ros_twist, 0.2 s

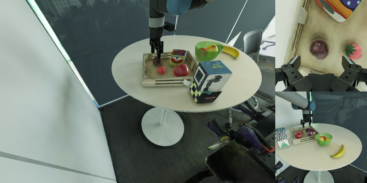R 723 182 78, -1 0 -100, -98 18 1, 85. Camera 218 511 379, 66 -24 -72, -42 -90 -9

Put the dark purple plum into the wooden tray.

twist: {linear: {x: 0.000, y: -0.001, z: 0.116}, angular: {x: 0.00, y: 0.00, z: 0.00}}
gripper: {position: 0.085}
